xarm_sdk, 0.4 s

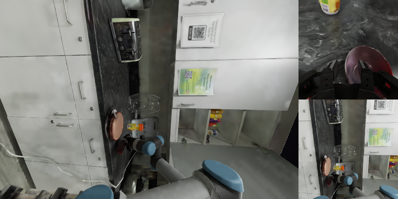R 454 -319 66, 33 -55 -76, -79 -61 10, 40. Camera 184 462 326, 69 -72 -9, 7 -5 100
arm.set_servo_cartesian([454.3, -318.9, 66.2, 172.3, -39.6, -47.2])
arm.set_gripper_position(397)

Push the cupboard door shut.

arm.set_servo_cartesian([401.3, -287.7, 124.8, 173.4, -41.3, -45.7])
arm.set_gripper_position(401)
